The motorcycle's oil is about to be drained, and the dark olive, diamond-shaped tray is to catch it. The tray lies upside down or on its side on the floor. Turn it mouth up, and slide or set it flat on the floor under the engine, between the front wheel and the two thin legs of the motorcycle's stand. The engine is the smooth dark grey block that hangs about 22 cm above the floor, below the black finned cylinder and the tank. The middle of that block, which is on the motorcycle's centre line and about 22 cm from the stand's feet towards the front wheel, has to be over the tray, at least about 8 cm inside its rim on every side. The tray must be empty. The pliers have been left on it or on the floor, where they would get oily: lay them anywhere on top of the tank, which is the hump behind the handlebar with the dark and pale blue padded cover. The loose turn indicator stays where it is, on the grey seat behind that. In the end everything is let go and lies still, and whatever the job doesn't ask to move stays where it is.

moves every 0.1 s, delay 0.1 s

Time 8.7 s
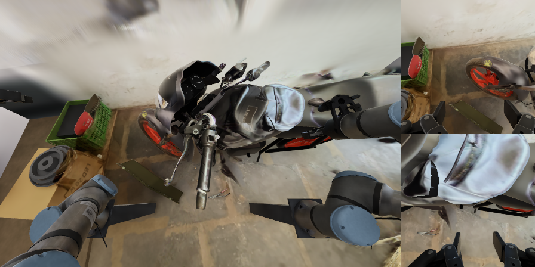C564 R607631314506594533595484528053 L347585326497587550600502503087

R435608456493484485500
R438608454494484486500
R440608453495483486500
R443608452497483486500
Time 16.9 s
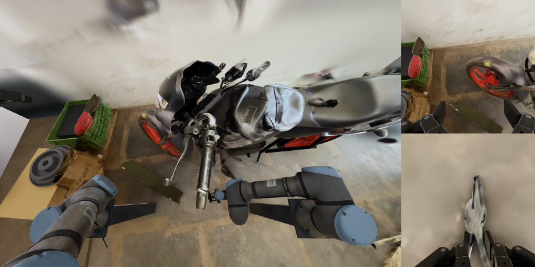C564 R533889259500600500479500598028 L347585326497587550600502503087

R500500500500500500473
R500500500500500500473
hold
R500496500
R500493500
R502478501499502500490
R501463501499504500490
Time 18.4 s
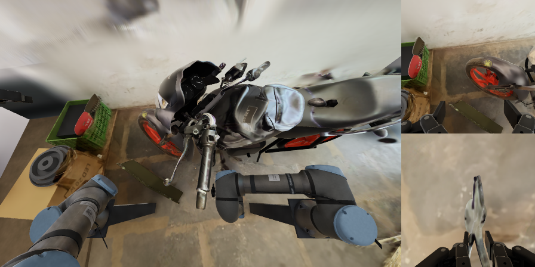C564 R540847262501600491508509599028 L347585326497587550600502503087

R525352514490531500490
R525351515490531500490
R522351515491529500490
R521351515491528499490
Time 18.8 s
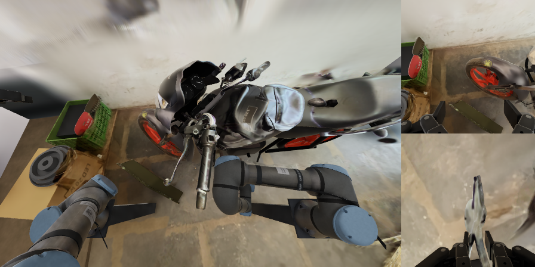C564 R546812265499598482533517593028 L347585326497587550600502503087

R517351514493526498490
R514351513494524498490
R511352510496522497490
R509353508497521497490
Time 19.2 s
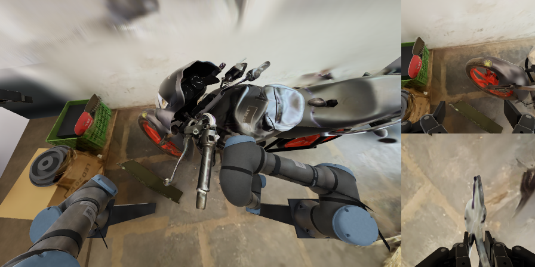C564 R549777269496597477552522582028 L347585326497587550600502503087

R507357505499519497490
R507360504500518497490
R507366503501517498490
R507370504502516499490
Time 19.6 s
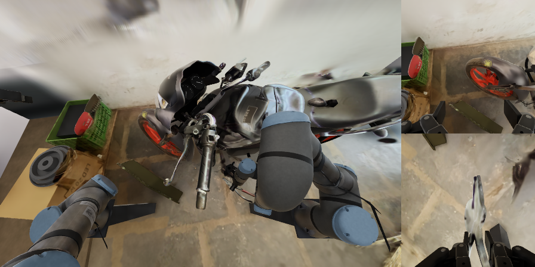C564 R550742271494597476565522572028 L347585326497587550600502503087

R508373506503516500490
R509375508504516500490
R511374512504517501490
R513373515504517502490
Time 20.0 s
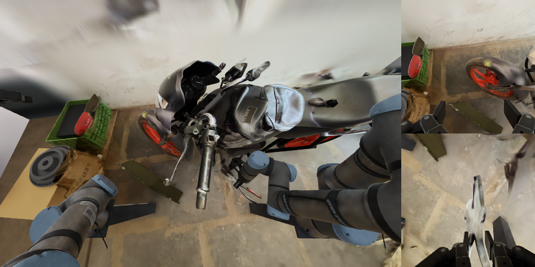C564 R551711272492597479575520564028 L347585326497587550600502503087

R517371521504518502490
R519368526505518503490
R524367534505519502490
R528365540506519502490
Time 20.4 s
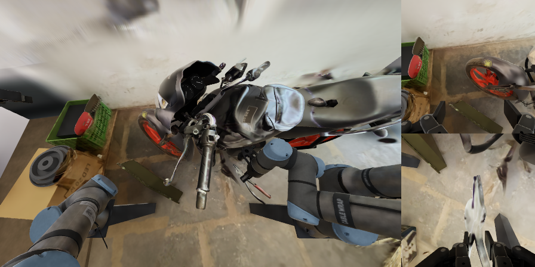C564 R553681277488598484583519553028 L347585326497587550600502503087

R533369550506520502490
R537372559507521501490
R543382572507522501490
R547391583507523500490
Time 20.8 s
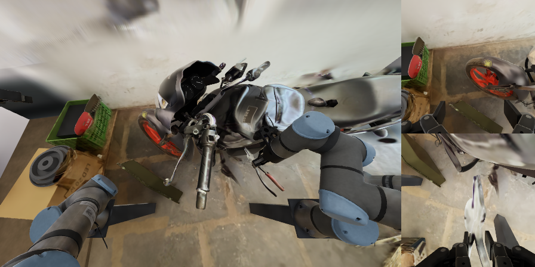C564 R560650289485598491590518540028 L347585326497587550600502503087

R551409597507524499490
R554423607507524498490
R555445618507524497490
R555462626507523497490
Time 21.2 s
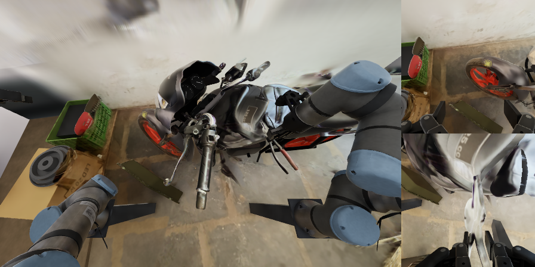C564 R570626311484599499596516523028 L347585326497587550600502503087

R553482632506522496490
R552498635506521496490
R546515629506518497490
R541528621506516497490
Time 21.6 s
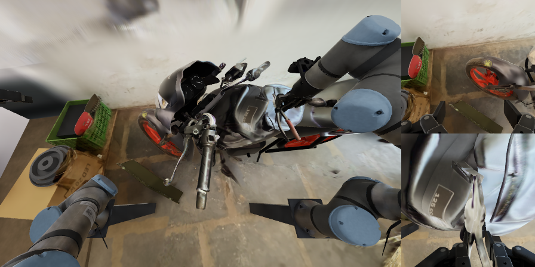C564 R582620342488599507599512505028 L347585326497587550600502503087

R532535597505512498490
R524539575504509498490
R516534549503506499490
R510527529502504499490
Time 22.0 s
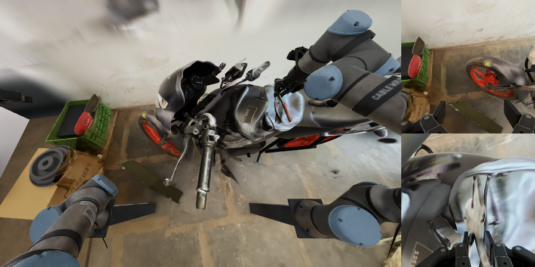C564 R589628367491599512599510495028 L347585326497587550600502503087

R506518516
R503511508
R502506503
R501503502
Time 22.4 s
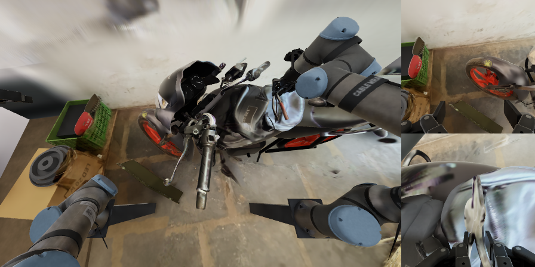C564 R591633372492599514599509493028 L347585326497587550600502503087

R501502501
hold
hold
hold
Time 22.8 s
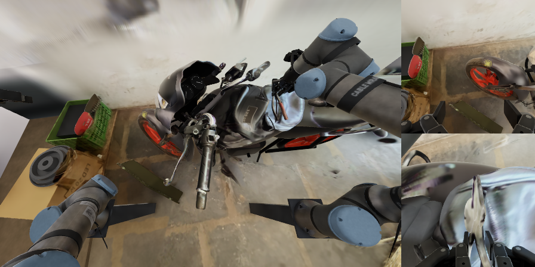C564 R591633372492599514599509493028 L347585326497587550600502503087

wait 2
R500500499
R501501499
R501502499
R501502500
R501502500
R501502500
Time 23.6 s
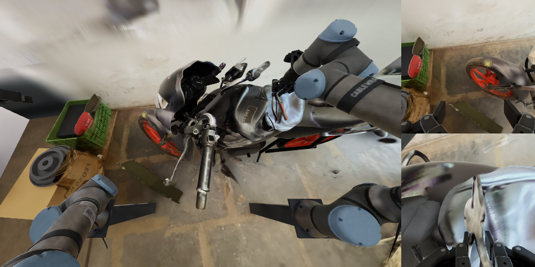C564 R592634372492599514599509492028 L347585326497587550600502503087

R500503500
R500503500
R500503500
R500504500
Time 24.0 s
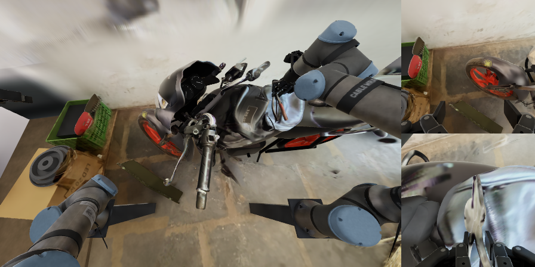C564 R592635372492599514599509492028 L347585326497587550600502503087

R500504500
R500504500
R500504500
R500504500
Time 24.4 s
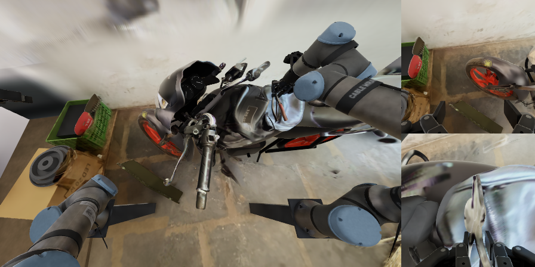C564 R592636372492599514599509492028 L347585326497587550600502503087

R500504500
R500500500
hold
R500499499
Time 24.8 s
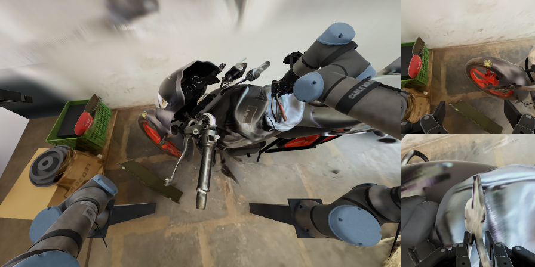C564 R592636372492599514599509492028 L347585326497587550600502503087

R500498499
R500497498
R500497499
R499496500
R499496500
R499496501
R499497501500500500528
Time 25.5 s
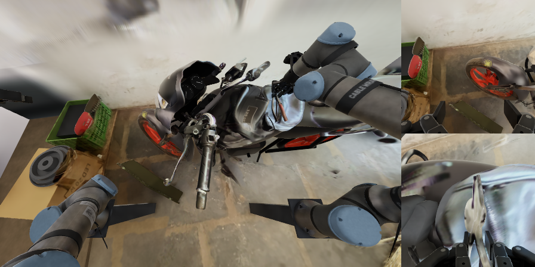C564 R592636372492599514599509492028 L347585326497587550600502503087

R499497500500500500528
R499498500500500500528
R499498500500500500528
R499499500500500500527
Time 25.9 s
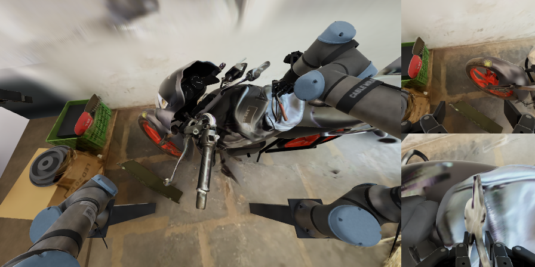C564 R592635372492599514599509492035 L347585326497587550600502503087

R500499500500500500513
hold
hold
hold
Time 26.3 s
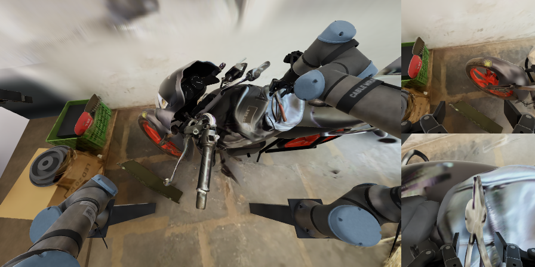C564 R592635372492599514599509492056 L347585326497587550600502503087

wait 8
R500495500 L499504500500500499482
R500490500 L499509500499500498482
R495479493501497499515 L497523500498500496482
R490470486501494499515 L495536500497499493490
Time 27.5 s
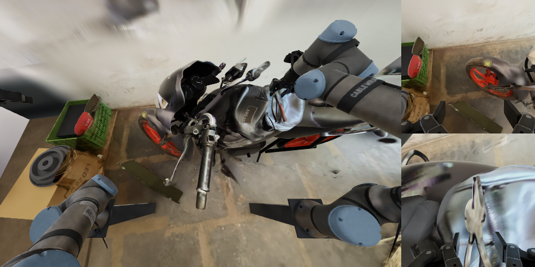C564 R592634372492599514599509492056 L347586326498587550600501503082

R475467466501485497515 L492554500496499490492
R462468448501476495515 L490567500495499487500
R448477427501467492510 L488577500494499485500
R439488411501459490500 L488584499494499484500
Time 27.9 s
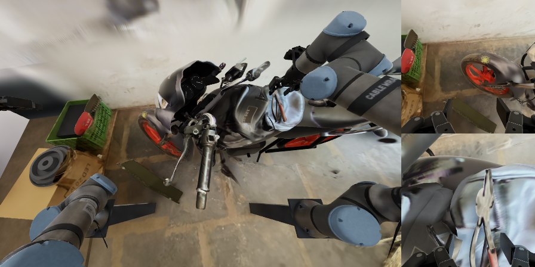C564 R587627365493599514600507503070 L345597326504588547600494503069

R434500401501454489500 L488588498494498483500
R433508396502451489500 L488590497494498483500
R435518395501450488500 L488591496494498482500
R438525395501449488500 L488591495494498482500
